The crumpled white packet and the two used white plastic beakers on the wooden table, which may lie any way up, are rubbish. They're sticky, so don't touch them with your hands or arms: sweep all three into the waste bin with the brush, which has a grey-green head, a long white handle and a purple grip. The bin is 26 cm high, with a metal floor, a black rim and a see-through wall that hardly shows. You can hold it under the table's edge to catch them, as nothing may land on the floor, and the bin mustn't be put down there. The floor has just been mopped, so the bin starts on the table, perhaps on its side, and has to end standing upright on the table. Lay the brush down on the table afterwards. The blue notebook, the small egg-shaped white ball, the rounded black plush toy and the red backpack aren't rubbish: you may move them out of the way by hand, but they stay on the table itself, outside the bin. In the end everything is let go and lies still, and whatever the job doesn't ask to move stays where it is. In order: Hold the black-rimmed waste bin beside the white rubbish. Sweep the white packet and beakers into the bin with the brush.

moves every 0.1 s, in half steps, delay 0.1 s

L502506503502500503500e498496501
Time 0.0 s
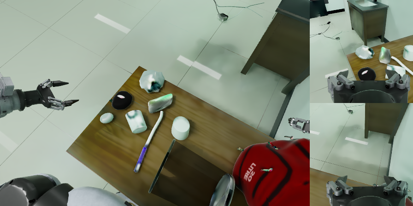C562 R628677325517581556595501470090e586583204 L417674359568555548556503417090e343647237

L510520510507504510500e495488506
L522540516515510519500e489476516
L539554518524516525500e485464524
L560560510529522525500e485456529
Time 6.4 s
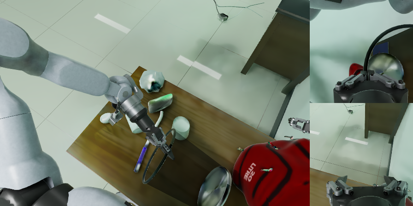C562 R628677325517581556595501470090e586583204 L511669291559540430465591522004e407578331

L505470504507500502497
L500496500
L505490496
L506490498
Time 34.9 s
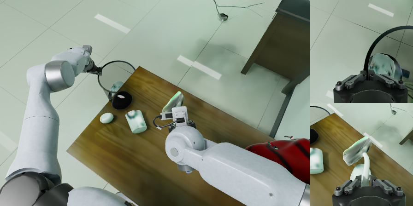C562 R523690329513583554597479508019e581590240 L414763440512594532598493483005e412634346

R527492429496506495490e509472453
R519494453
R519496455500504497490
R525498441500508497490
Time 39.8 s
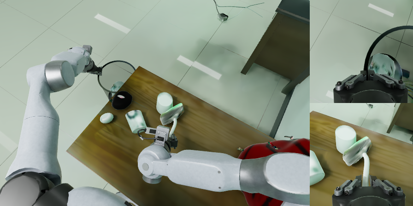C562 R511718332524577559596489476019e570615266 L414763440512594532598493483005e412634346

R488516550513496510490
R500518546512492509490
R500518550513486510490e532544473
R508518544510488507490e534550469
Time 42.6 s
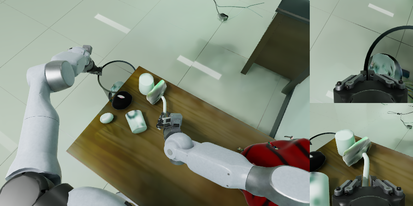C562 R505727362487565575599510509019e577630260 L414763440512594532598493483005e412634346

R481498545502488503490
R480500543504492502490
R461506547504488505490
R451508555505488506490
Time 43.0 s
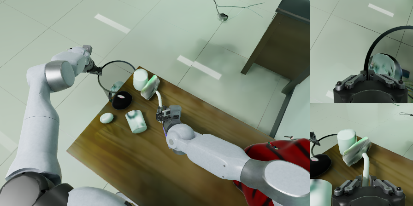C562 R499728371477563574597512519019e573632264 L414763440512594532598493483005e412634346

R454508552505492506490
R449508549505494506490
R447508546505494506490
R447508546503494508490
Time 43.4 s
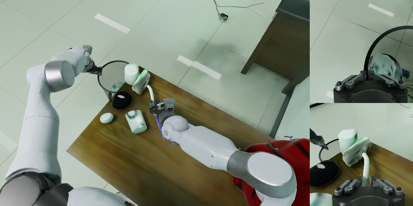C562 R489730381471560575596516525019e566637269 L414763440512594532598493483005e412634346

R448506547504494509490
R494470515501484494490
R539438483496476478490
R570412477495474471490
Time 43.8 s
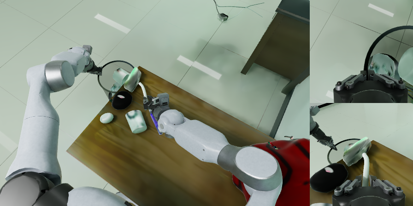C562 R487726383465562570593513535019e564634271 L414764440512594532598493483005e411634346

R563412470495472471490e539406465
R558418464494470472490e534418462
R557414466493472475490
R550416470498472474490
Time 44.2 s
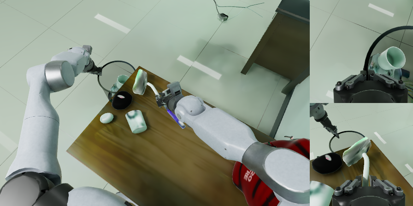C562 R500710376465573559584497554019e571615264 L414764440512594532598493483005e411634346

R547424466499470473490
R535442461501470474490
R528446461503470475490
R513456455503468475490
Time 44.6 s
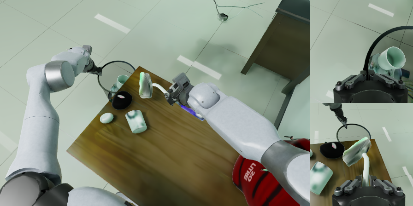C562 R508697368467579552568482571019e571599258 L414763440512594532598493483005e411634346

R508460454505468476490
R496466452507466480490
R494470452509468478490
R490476450510468480490
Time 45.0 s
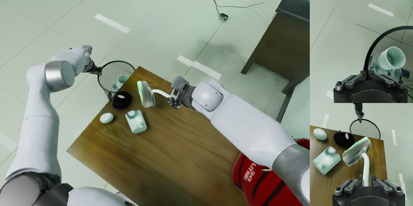C562 R509691359468582548546469583019e570588253 L414763440512594532598493483005e411634346

R484476449510466480490e504470469
R486480448508466481490e505474471
R480476450509466483490
R482476451510466480490
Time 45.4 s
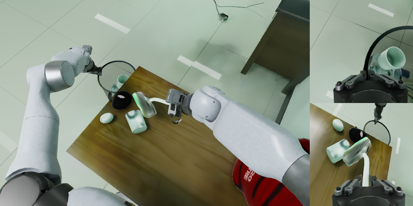C562 R506686350468583546519458589019e570581247 L414763440512594532598493483005e411634346

R486480448510466480490
R484480449510466480490e499472468
R486480448510468480490e500474467
R480480450509466483490
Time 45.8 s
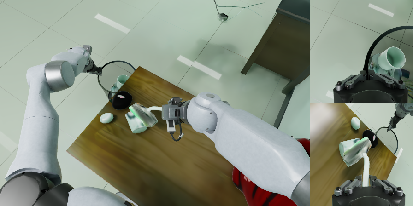C562 R504682340470584545490451587019e569575241 L414763440512594532598493483005e411634346

R480484450511464484490
R484496452512464486490
R486504452512464489490
R486514455513464490490
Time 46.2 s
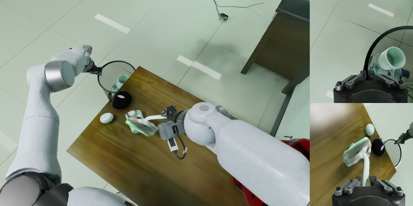C562 R500681331468584543463446576019e570572235 L414763440512594532598493483005e411634346

R489520458515466493490
R491546469512466496490
R494564482510470497490
R496554488506480498490
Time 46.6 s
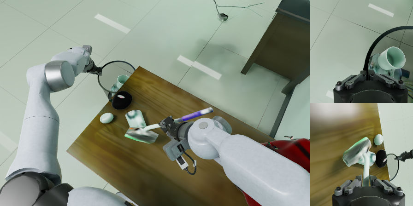C562 R499688326461581544443441558019e572574234 L414763440512594532598493483005e411634346

R494544492504488499490
R494540502504490499490
R497542502502492499490
R498532504503494500490
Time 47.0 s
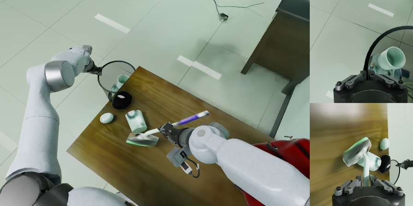C562 R499696326459580543438440551019e573578238 L414763440512594532598493483005e411634346

R498524504
R498522501501496502490
R498516504
R500516503500498500490
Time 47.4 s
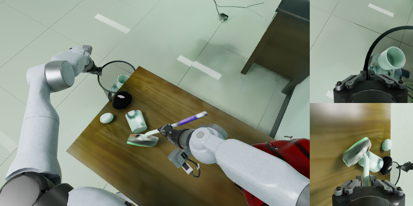C562 R499700327457579543437439549019e574581241 L414763440512594532598493483005e411634346

R497516502502496499490
R497516502
R498512501e508516504
R498506501e508514501
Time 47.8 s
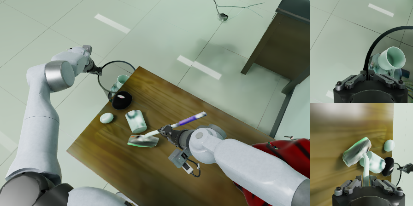C562 R499703327457580543435440547019e574583243 L414763440512594532598493483005e411634346

hold
R497496502
R497498502
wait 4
R490500520501502502490
R483500541502504503490
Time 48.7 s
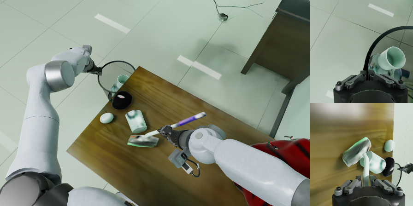C562 R498704328457579544436439547019e574584245 L414763440512594532598493483005e411634346

R478500550502506503490
R479500551501508502490
R487500530
R493500528502514499490e505524514
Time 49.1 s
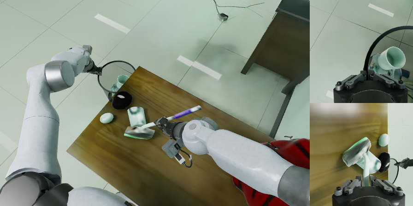C562 R494703337457578546439437549019e572587250 L414763440512594532598493483005e411634346

R496502531500522500490e507530515
R486500528500520503490
R493500518500510500490
R498500511500508500490
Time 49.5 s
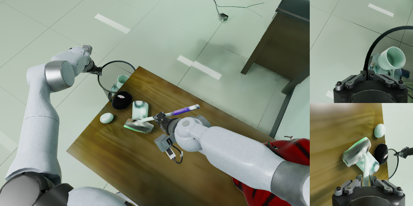C562 R493703343464578552446437556019e572591253 L414763440512594532598493483005e411634346

R504502515500510500490e508520504
R501502514499508498490e509526506
R501500514500508500490
R503496518500510500490
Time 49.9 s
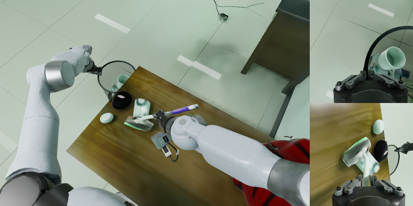C562 R494704345468578554450438560019e573594254 L414763440512594532598493483005e411634346

R505500516500510500490
R500500513
R499500506e508516501
Re509514498
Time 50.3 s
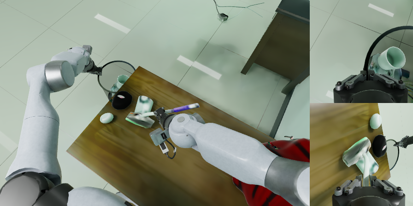C562 R494704348470578555453438562019e573595255 L414763440512594532598493483005e411634346

hold
hold
hold
R511502517498514501490
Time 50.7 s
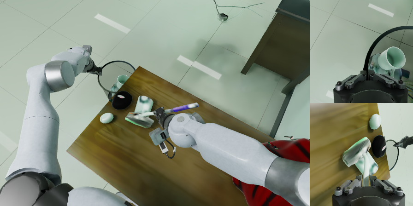C562 R494704348470578555453438562019e573597256 L414763440512594532598493483005e411634346

R521502534497528502490
R520502543495528504490
R520500543497524502490
R525500546498516501490
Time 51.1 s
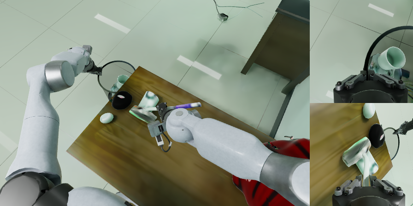C562 R500704355480579558467439572019e572599258 L414763440512594532598493483005e411634346

R524500545498508501490
R525500546500506500490e498522511
R525500546500506500490e500526510
R524500545500506500490
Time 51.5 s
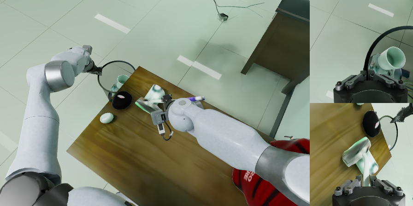C562 R505704364483579558471439574019e571602261 L414763440512594532598493483005e411634346

R525498546500506500490
R514496499493516508490
R502496453485526514490
R499498436485528517490
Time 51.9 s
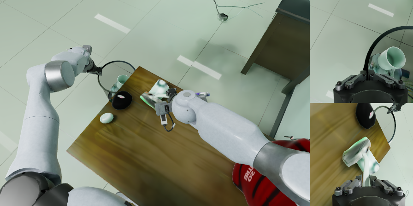C562 R510704365486581556484442580019e572604260 L414763440512594532598493483005e411634346

R502500446489526518490
R514504459490528520490
R519508465491530522490
R523508470493530520490
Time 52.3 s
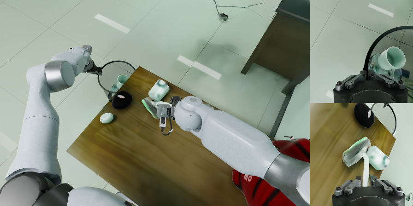C562 R513704356487584553509447585019e578607254 L414763440512594532598493483005e411634346

R523510470493530520490e519500473
R521510471493530520490e513488475
R528508471493528518490
R531508471493530518490
